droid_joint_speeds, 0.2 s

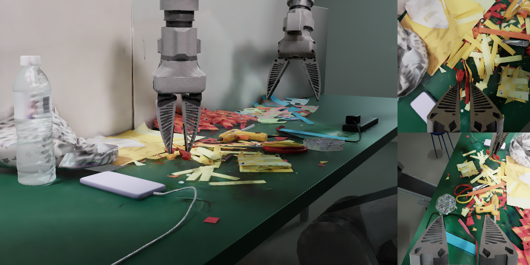R joints 40 -59 -122 -115 40 -26 57, 426 -108 119, -10 36 -93, 97 25 -1, 119. L joints -39 56 126 -97 -77 62 -20, 502 302 47, 6 -6 -100, -72 -69 0, 29. Camera -28 1022 239, 55 -82 -18, -83 -55 0

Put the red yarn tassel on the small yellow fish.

[0.00, 0.00, 0.00, 0.00, 0.00, 0.00, 0.00, 0.00, -0.23, 0.27, -0.18, -0.68, -0.72, 0.44, 0.76, 0.81]
